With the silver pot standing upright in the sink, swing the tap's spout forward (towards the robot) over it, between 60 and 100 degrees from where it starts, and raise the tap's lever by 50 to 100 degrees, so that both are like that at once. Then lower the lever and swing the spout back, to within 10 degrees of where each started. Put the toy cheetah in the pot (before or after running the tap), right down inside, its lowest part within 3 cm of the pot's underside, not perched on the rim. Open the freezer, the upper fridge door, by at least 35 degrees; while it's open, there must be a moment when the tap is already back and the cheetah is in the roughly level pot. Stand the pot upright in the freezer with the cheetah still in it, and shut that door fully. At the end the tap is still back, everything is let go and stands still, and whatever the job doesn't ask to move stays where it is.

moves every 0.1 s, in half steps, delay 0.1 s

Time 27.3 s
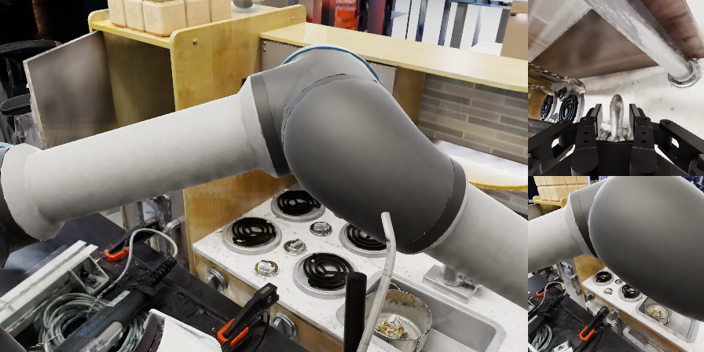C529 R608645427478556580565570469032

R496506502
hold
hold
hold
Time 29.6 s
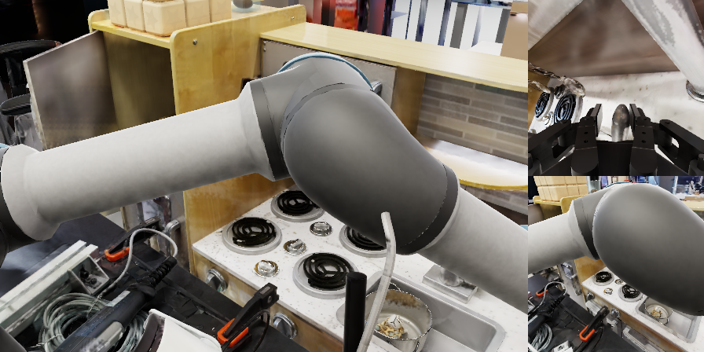C529 R605649435475555580571566476032

R483470483516458453500
R483468479514460447500
R483468475512462445500
R481472473510466442500
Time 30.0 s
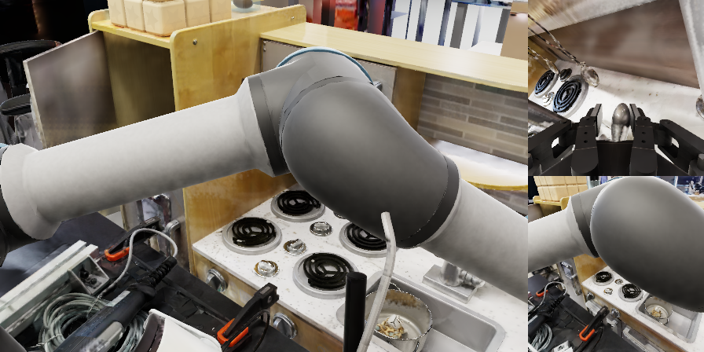C529 R603647434472554579584554492032

R481474471509470440500
R481478469507476436500
R481482467509480434500
R481484467509484436500
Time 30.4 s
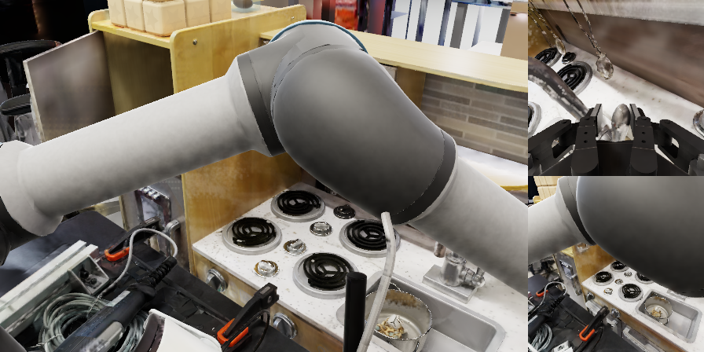C529 R600643431476558578595529508032

R481488467509488436500
R485490475506492452500
R489492482505496468500
R496494488503498482500
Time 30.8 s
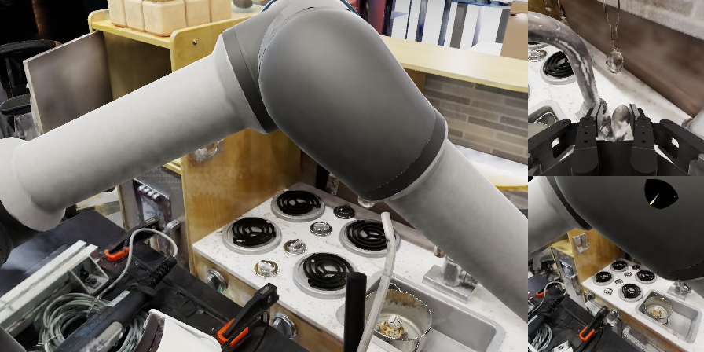C529 R598642427486560579599504514032

R498494494502500492500
R502494496
R502496498
R502496498
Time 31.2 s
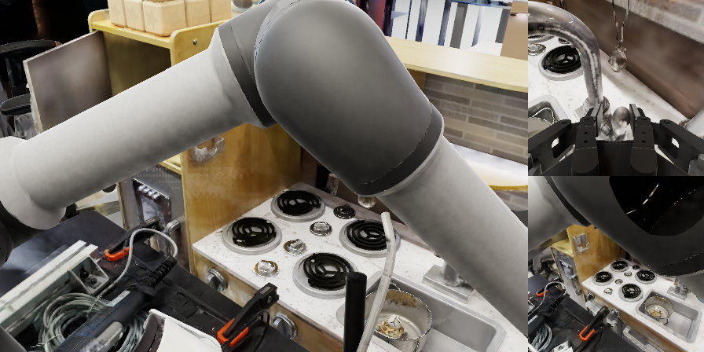C529 R597642426489560579599499515032

hold
hold
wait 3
R506502508497502516500
R513504515493504532500
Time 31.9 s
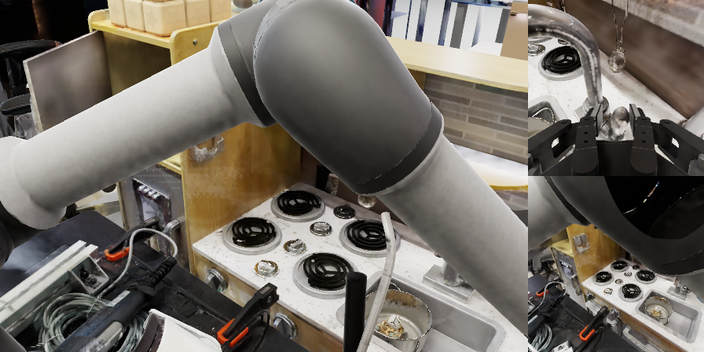C529 R597641426489560579599498514032

R517508523492506550500
R519514531491510562500
R519520535491516568500
R518526537491520570500
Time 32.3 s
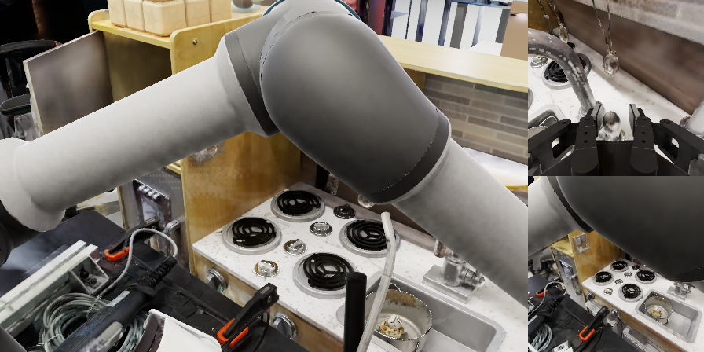C529 R599641427483560578599512512032

R517532535491526570500
R515536535491532568500
R513540533489536565500
R513544531487542563500
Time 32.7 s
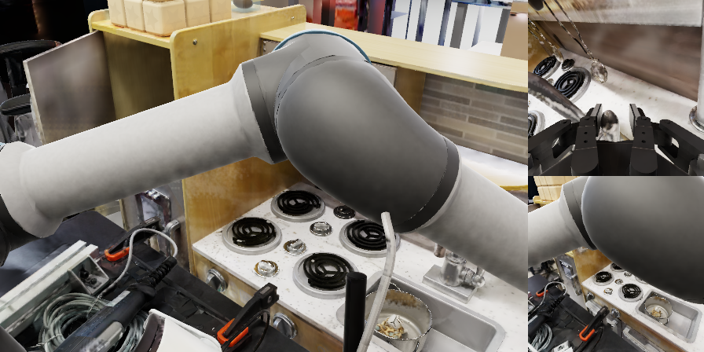C529 R603643431473556579590543500032

R511548528482546559500
R509552524480548555500
R507554520476550549500
R505556518474552545500
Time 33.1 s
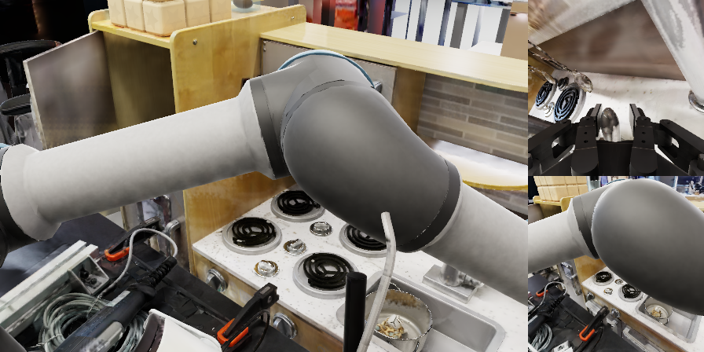C529 R605647434474554580577561484032

R501556514472548539500
R498554510471544535500
R496542508479532525500
R494530506485520517500
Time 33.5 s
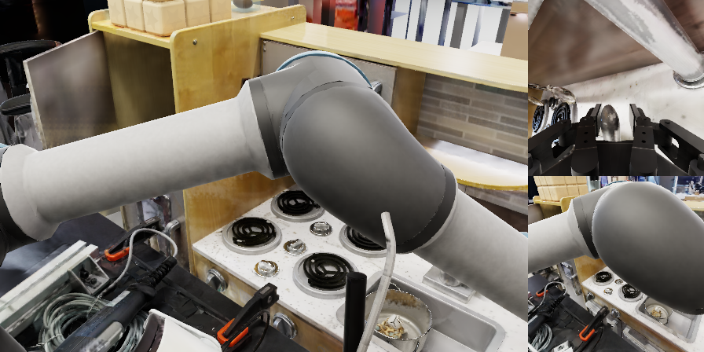C529 R606653435481560578558571460032

R498502490496504504500
R501478472506490494500
R504458456513480485500
R508446442517472479500
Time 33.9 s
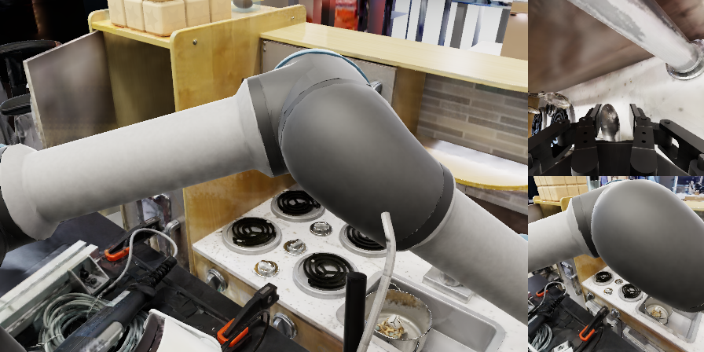C529 R606653434482561577553572455032

R499446436520458463500
R491452436520448449500
R481460439519438435500
R475468439519432427500
